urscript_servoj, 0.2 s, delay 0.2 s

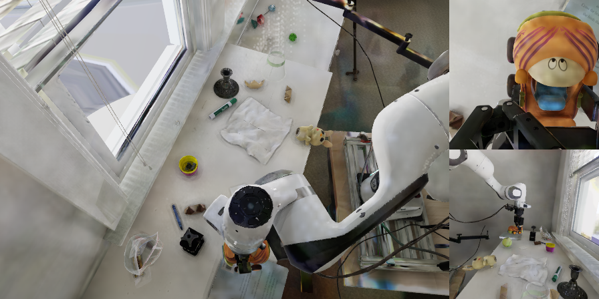R joints 16 3 11 -115 0 120 18, 506 268 96, 2 4 -100, -18 98 4, 65. Camera 533 399 915, 3 -45 -89, -100 -7 0
servoj([0.2849, 0.0484, 0.1971, -2.0132, -0.0013, 2.0969, 0.3077])
rq_move(64)

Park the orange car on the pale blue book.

servoj([0.3806, 0.2193, 0.2457, -1.8640, -0.0825, 2.0772, 0.5135])
rq_move(180)
